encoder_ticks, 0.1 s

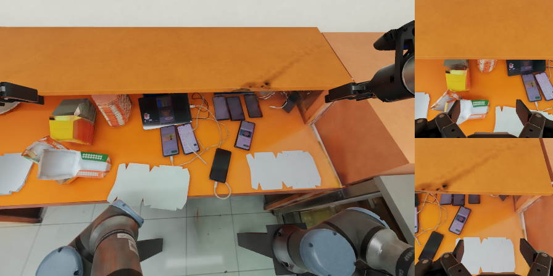R joints -71 -53 -112 -77 81 15, 373 -408 414, 48 0 -88, 3 -100 2, 87. L joints -43 -53 -110 -86 69 42, 375 414 429, 50 1 -87, 1 -100 -1, 87. Camera 71 -7 759, 48 -5 -87, -6 -100 3
1240,1443,768,1168,2969,2215,87,1555,1447,801,1074,2836,2525,87

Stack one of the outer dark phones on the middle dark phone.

1250,1426,760,1192,2964,2223,87,1555,1447,801,1074,2836,2525,87
